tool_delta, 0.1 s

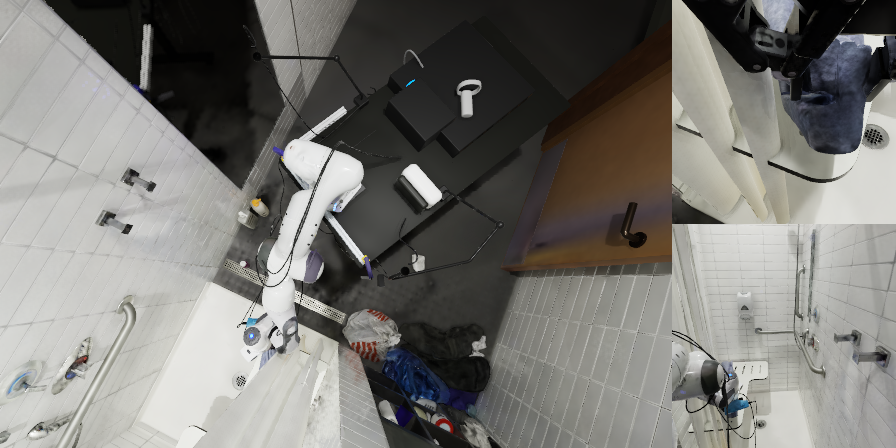R -315 1611 -301, 1 96 -29, -100 2 3, 46. Camera 1770, 0 98 18, 100 0 0

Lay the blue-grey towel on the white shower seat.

R511486507495500508460
